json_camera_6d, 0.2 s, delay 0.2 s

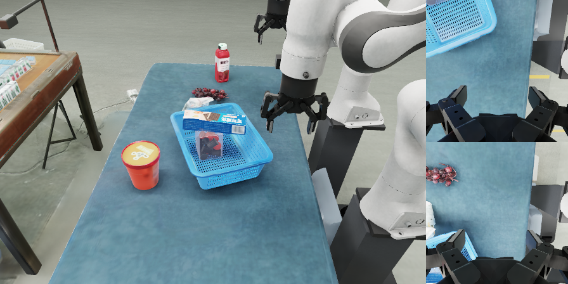R 217 -358 1139, -2 77 63, 100 5 -3, 85. L 184 -30 761, 0 78 63, 100 4 -5, 85. Camera 765, 1 -77 -64
{"right": {"position": [0.217, -0.358, 1.139], "rotation": [0.053, -0.633, 0.773, 0.998, 0.046, -0.031], "gripper": 0.085}, "left": {"position": [0.184, -0.030, 0.761], "rotation": [0.060, -0.630, 0.774, 0.998, 0.039, -0.046], "gripper": 0.085}}

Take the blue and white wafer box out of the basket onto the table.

{"right": {"position": [0.217, -0.358, 1.139], "rotation": [0.053, -0.633, 0.773, 0.998, 0.046, -0.031], "gripper": 0.085}, "left": {"position": [0.157, -0.044, 0.797], "rotation": [-0.180, -0.622, 0.762, 0.984, -0.114, 0.139], "gripper": 0.085}}
